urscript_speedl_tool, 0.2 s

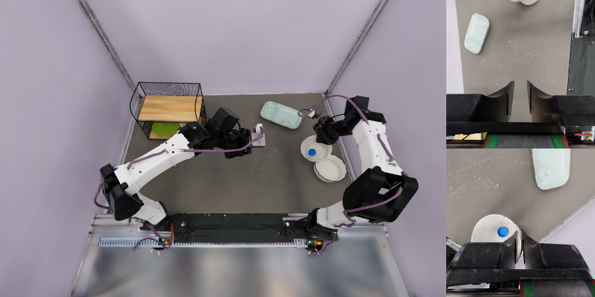R 383 691 429, -32 84 43, 66 -13 74, 10. L 51 624 344, 69 70 17, 2 22 -97, 31. Camera 854, -3 87 49, 100 3 0

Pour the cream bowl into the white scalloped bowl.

speedl(in_tool([-0.100, 0.065, -0.040, -0.13, -0.15, -0.05]), a=5) # right
rq_move(255) # right
speedl(in_tool([0.000, 0.000, 0.000, 0.00, 0.00, 0.00]), a=5) # left
rq_move(168) # left
